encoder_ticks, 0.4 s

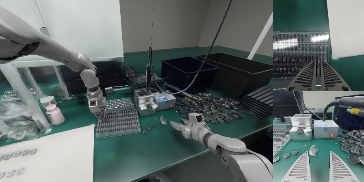R joints -100 -10 10 -136 3 -46 20, 368 -230 91, 84 22 -50, 26 -97 0, 66. L joints -42 26 153 -70 9 -44 -28, 416 266 80, 6 1 -100, -15 99 0, 11. Base. Camera -114 24 640, 84 0 -55, 0 -100 0
915,1935,2161,502,2087,1529,2280,66,1573,2348,3794,1255,2149,1548,1729,11,0,0,2048

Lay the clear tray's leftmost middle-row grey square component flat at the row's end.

915,1935,2161,502,2087,1529,2280,68,1584,2345,3793,1269,2149,1540,1732,11,0,0,2048
